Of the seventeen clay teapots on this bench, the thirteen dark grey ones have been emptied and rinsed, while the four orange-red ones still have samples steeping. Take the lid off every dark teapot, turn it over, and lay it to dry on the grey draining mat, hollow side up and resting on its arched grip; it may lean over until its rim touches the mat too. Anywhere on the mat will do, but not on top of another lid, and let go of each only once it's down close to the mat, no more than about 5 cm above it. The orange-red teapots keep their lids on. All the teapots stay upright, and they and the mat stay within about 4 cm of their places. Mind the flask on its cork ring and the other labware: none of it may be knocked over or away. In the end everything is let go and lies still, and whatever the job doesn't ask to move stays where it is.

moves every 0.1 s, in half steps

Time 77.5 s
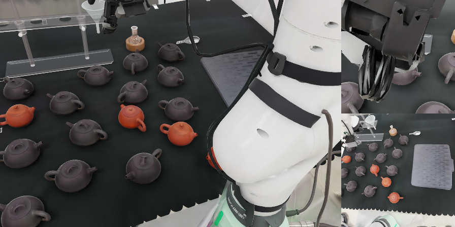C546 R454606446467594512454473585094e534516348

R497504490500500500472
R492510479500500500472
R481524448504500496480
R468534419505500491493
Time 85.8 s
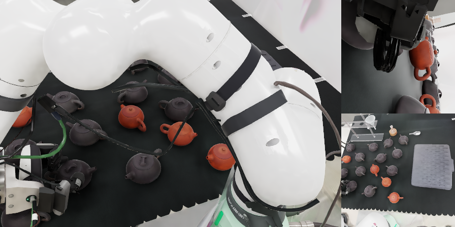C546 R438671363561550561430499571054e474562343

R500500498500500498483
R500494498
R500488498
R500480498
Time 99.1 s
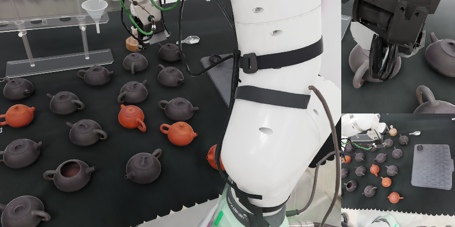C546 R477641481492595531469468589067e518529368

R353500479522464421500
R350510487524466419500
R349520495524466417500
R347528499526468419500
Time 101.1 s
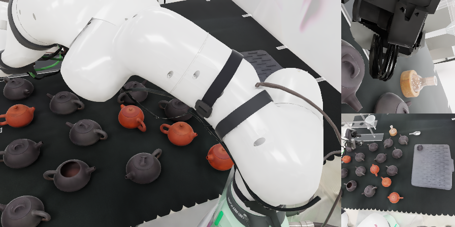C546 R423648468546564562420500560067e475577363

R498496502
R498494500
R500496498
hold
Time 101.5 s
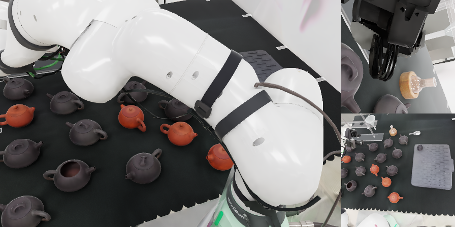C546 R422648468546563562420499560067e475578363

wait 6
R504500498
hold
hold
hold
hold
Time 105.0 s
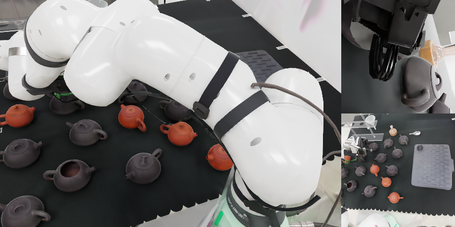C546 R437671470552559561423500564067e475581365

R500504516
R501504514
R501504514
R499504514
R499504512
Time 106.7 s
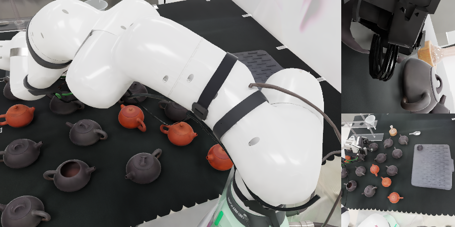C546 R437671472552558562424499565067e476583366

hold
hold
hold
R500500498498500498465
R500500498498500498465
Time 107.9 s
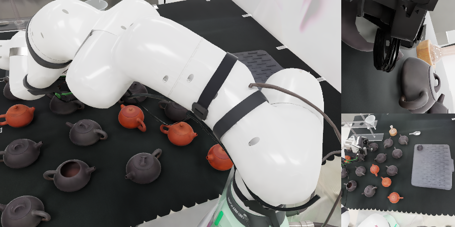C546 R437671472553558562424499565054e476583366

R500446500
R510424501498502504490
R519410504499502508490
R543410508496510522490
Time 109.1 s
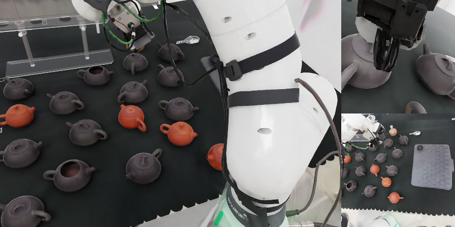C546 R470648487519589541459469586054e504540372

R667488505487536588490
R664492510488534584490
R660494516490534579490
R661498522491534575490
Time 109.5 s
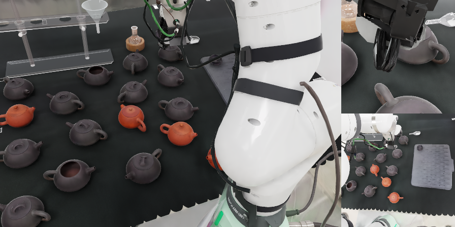C546 R501648492481593531494467594054e526531376

R662502528491534573490
R666508536493532571490
R671514539491532571490
R676528547489532569490
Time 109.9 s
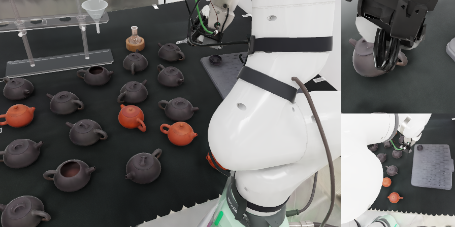C546 R529648496454582533521475594054e542534382

R677538559487532570490
R671554565487530568490
R664566570488528563490
R637578565491522551490
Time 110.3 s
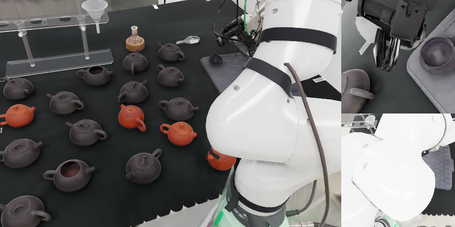C546 R554652502436568536540489591054e558544392

R615586561492518541490
R573584549497510526490
R544578542498506516490
R517562530499502510490
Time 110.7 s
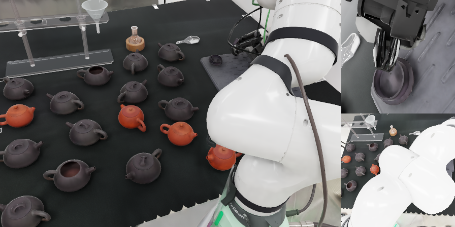C546 R572667507429558539547499588054e572564401

R502546524501502506490
R498528516
R499518512
R501508508
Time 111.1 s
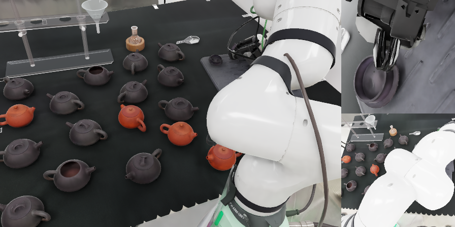C546 R571673509428558538546499589054e573571403

R503502508
R503498508500504504490
R503498506500504504490
R503498506500504504490
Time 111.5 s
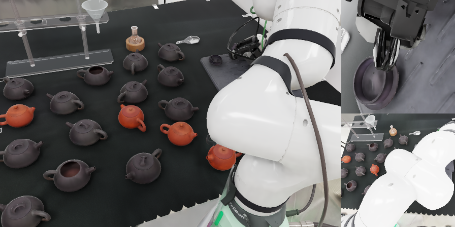C546 R571673509428558538546499589054e573571403

R502500504500504504490
R502502504500504504490
R502502504
hold
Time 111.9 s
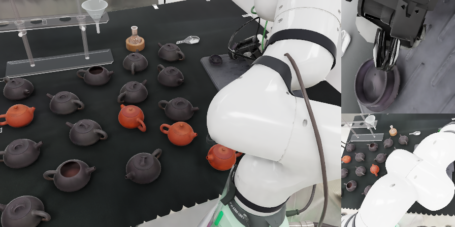C546 R571673510427556539547500588054e574572403

hold
hold
hold
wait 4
R500500498498502500522
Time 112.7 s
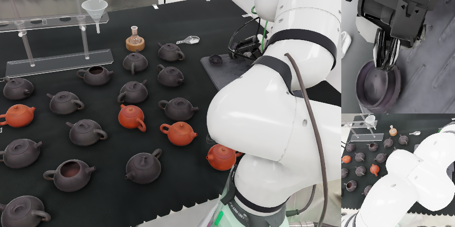C546 R571673510427556540548500588054e574572403

R500500498498502500522
R500500498498500500516
R500500498500500500510
R500500498500500500507
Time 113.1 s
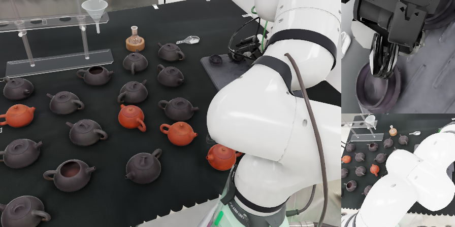C546 R571673510427556540548500588066e574572403

R500500498500500500505
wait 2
R498488496
R494476497
R475448488
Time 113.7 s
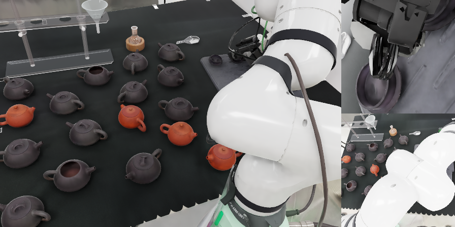C546 R571672510427556540548500588067e574571402

R454422481500498498500
R412404463507492489500
R378394446512486483500
R344402429521478470500
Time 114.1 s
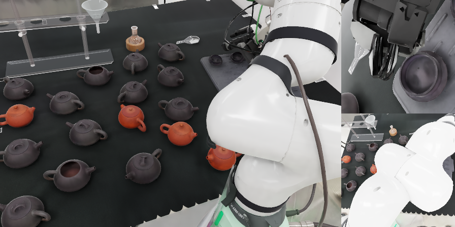C546 R561661510428557540546496589067e568559399

R324412411528470461500
R312428394536462454500
R311440384539458450500
R315450380541454446500
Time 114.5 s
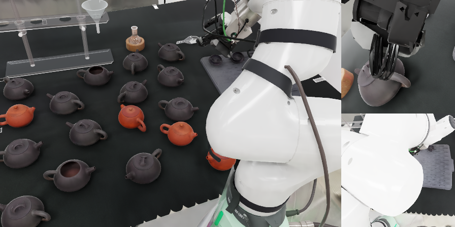C546 R532651502435564540529473592067e551540389

R321456381543454445500
R326460385543452443500
R328464391545450443500
R335468398543452445500
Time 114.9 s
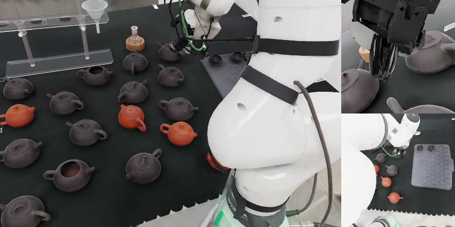C546 R504646489445572541498450586067e538528375

R340472406543456447500
R355476416540460454500
R366478425538462456500
R385482433534466460500
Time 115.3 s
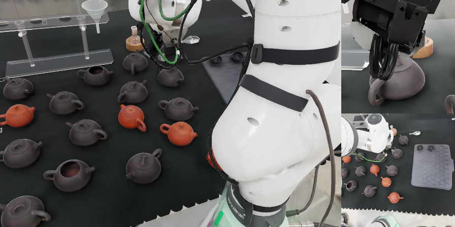C546 R479644478454576546469438572067e529524367

R396482442531468465500
R396482446531468467500
R394482446531468467500
R382486446533466465500
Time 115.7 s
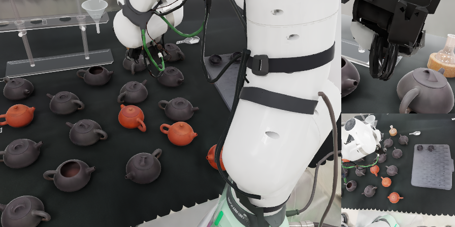C546 R462643470461577551447436556067e521524361

R370490443534464462500
R350494443538462456500
R336500446541460450500
R320504448545458445500
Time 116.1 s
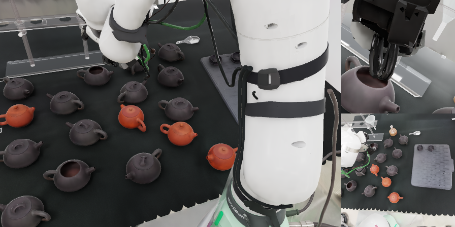C546 R440641458466575557427441534067e511526353

R310508451549456443500
R304512451551454443500
R302514454552454442500
R301516458553454444500
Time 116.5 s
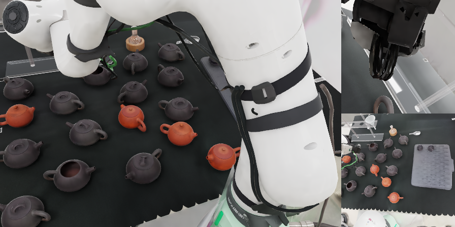C546 R412643447472570566409459505067e495534344

R299518458551456447500
R305522459547458449500
R313524461545460449500
R338522470538466458500
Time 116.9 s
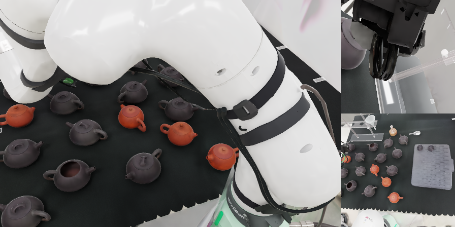C546 R384646437474562574404481481067e481548338

R361518480535472464500
R399512492525478473500
R426504501522484478500
R455494509515488484500
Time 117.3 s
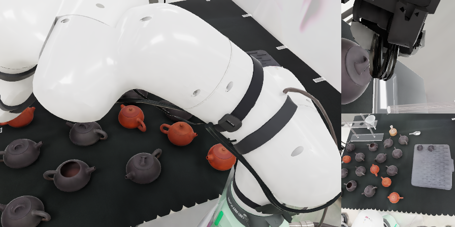C546 R370650433473558577404493472067e474560336

R475488511511492489500
R485486512509494491500
R493486513507494491500
R493486513507494491500
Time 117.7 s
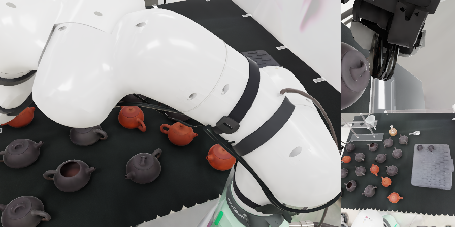C546 R368650433473557578405495471067e473563336

R495488513507494493500
R495490511505496493500
R497496506
R496498502
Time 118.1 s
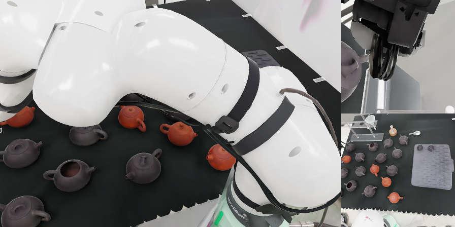C546 R367649434474556578405499469067e473563337

hold
hold
hold
hold
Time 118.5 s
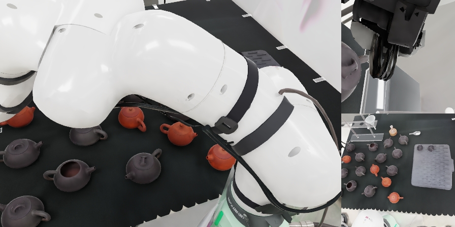C546 R367649434474556579405500468067e472564337

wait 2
R505506506
R509514513500500502500
R519534532504500504500
R527552550506500503500
R529572563509500507500
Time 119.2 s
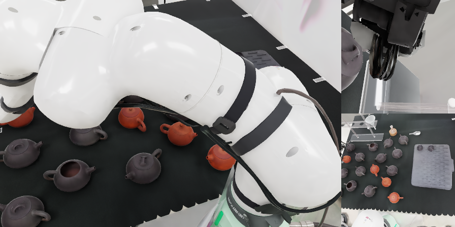C546 R369651438475555580405501469067e472565338

R525586572509498507500
R513584565507498507500
R499578554507498507500
R488560537505496508500
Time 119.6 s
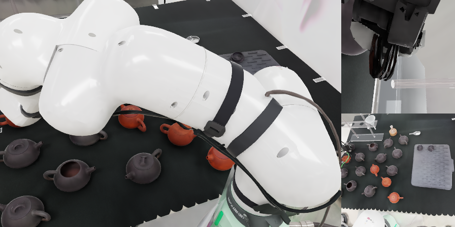C546 R375666448476552582405502470067e470575342

R481546526503496508500
R480530516503496508500
R481518512501496508500
R484508506501496508500
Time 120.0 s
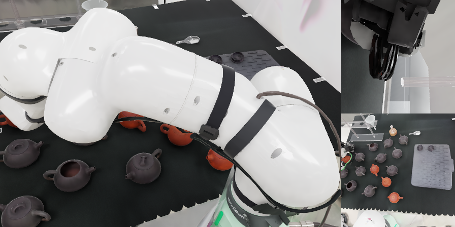C546 R374671451475550583405503469067e469581345

R488502503499498508500
R490500503499498508500
R492498503499498508500
R492500503499498508500
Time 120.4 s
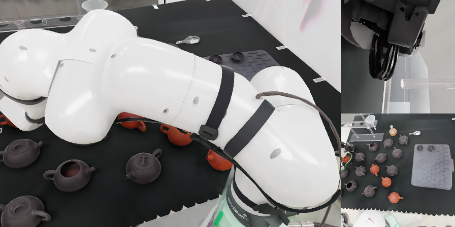C546 R373671451474550583405502469067e469582345

R494500503499498506500
R496500502
hold
hold
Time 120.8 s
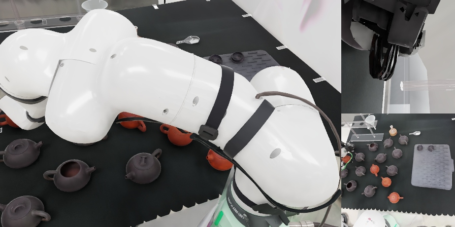C546 R372671451473550582405500468067e469582345

hold
hold
hold
hold
R502500498500500500466
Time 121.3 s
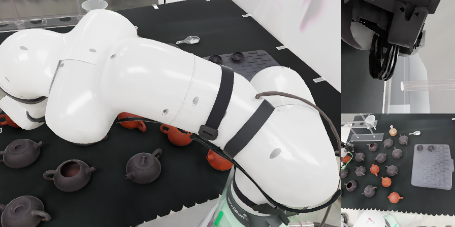C546 R372671451472550582405500468064e469582345

R502500498500500500466
R502500498500500500474
R502500498500500500483
R502500498500500500483
R502500498500500500483
R502492498
R502484498
R502466498
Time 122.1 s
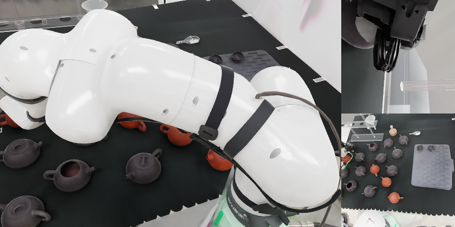C546 R372671451472550582405499468054e469581345

R504446498
R512428499498502502490
R524414498494504503490
R546416497483510510490
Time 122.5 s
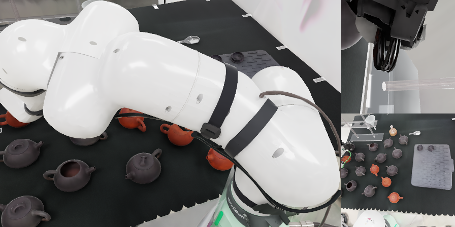C546 R372664453472548583405498469054e469578345

R564424498474516517490
R595434501461526528490
R619444504447536537490
R647454507438542546490
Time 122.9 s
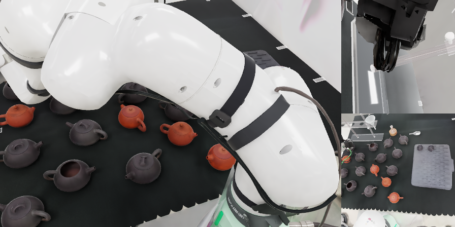C546 R384654457475556579403481482054e475562346

R663460506433544553490
R677464504431544555490
R683466500429544557490
R684470495433542555490
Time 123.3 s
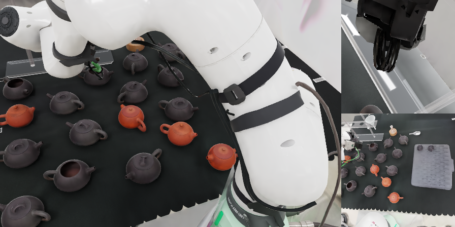C546 R410650463474571565412454515054e490544355

R682472494435538553490
R676474492441534550490
R668476491445532548490
R658476492450528545490
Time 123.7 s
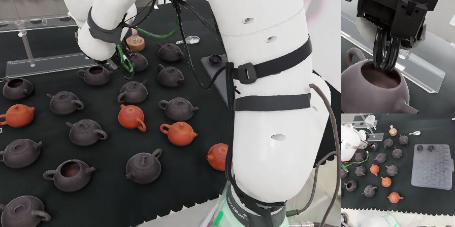C546 R439649468468581549432444548054e508532363

R650478493454526543490
R644478498458524540490
R643478500460522540490
R645480503460522540490
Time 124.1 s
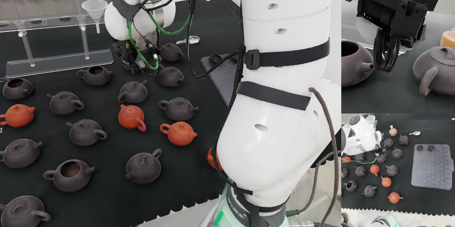C546 R461650471460583539452444567054e521527367

R651484505458522540490
R657486506456524541490
R660486510456524545490
R660486516456524547490
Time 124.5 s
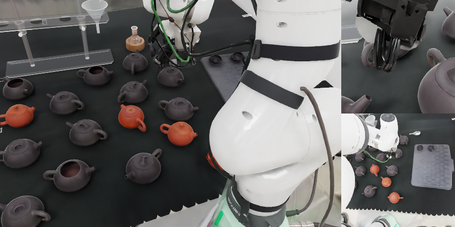C546 R494652474450582528477456587054e535526371

R657486524459524548490
R654492535461524548490
R655504545463524548490
R654518551463524548490
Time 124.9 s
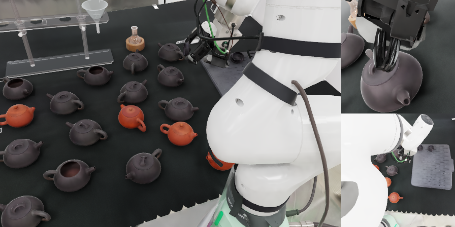C546 R525653476439576521501474597054e547529377

R652526557465522548490
R645536560469520547490
R637540561472518545490
R612546557482512538490
